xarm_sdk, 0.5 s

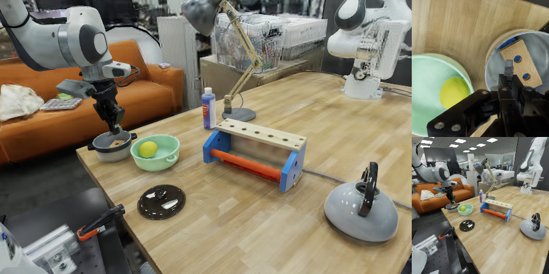R 281 419 105, 2 0 -100, -37 93 -1, 10. Camera 175 -340 446, 44 76 -48, 85 -52 -5
arm.set_servo_cartesian([280.8, 419.5, 105.3, -179.6, 1.0, -158.3])
arm.set_gripper_position(94)

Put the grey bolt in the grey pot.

arm.set_servo_cartesian([274.7, 450.2, 87.8, -179.8, 0.3, -157.3])
arm.set_gripper_position(0)
